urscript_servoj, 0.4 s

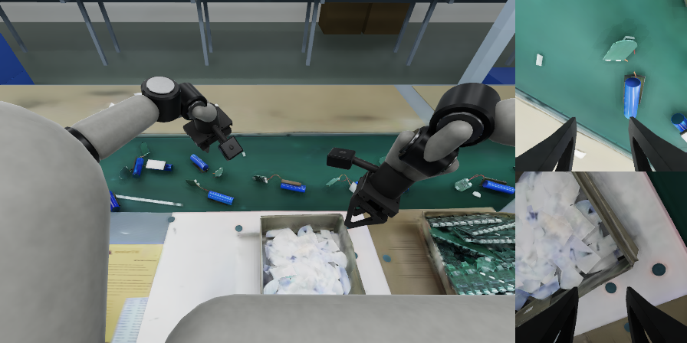R joints -54 71 -62 -133 60 62 -21, 349 -128 111, -6 36 -93, 84 -49 -24, 39. L joints -38 45 -37 -101 -48 -16 -75, 591 180 92, 31 3 -95, -62 76 -18, 41. Torso joints 560. Base. Camera 63 60 529, 70 0 -71, 0 -100 0
servoj([-0.9420, 1.2307, -1.0819, -2.3152, 1.0451, 1.0845, -0.3717]) # right
rq_move(143) # right
servoj([-0.6718, 0.7867, -0.6372, -1.7551, -0.8388, -0.2789, -1.3104]) # left
rq_move(138) # left
set_torso([0.560])
set_base([0.000, 0.000, 0.0000])

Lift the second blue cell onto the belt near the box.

servoj([-0.9268, 1.2765, -1.0464, -2.2377, 1.0696, 1.0410, -0.3523]) # right
rq_move(153) # right
servoj([-0.6420, 0.8430, -0.6242, -1.8628, -0.7689, -0.2481, -1.2692]) # left
rq_move(114) # left
set_base([0.000, 0.000, 0.0001])
